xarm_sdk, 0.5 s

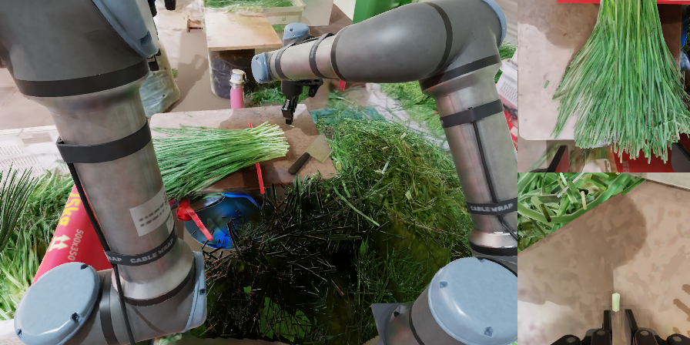R 739 -105 27, -1 -1 -100, -92 39 0, 15. L 590 279 308, 1 -8 -100, -99 -15 0, 88. Camera -188 23 658, 72 -1 -69, -1 -100 0
right.set_servo_cartesian([738.8, -104.9, 27.1, 179.8, -0.5, -112.9])
right.set_gripper_position(149)
left.set_servo_cartesian([590.0, 278.6, 307.7, -180.0, -4.5, -81.6])
left.set_gripper_position(850)

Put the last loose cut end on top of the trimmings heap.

right.set_servo_cartesian([733.8, -117.6, 13.2, 179.9, -0.3, -113.1])
right.set_gripper_position(147)
left.set_servo_cartesian([590.0, 278.6, 307.6, -180.0, -4.5, -81.6])
left.set_gripper_position(848)
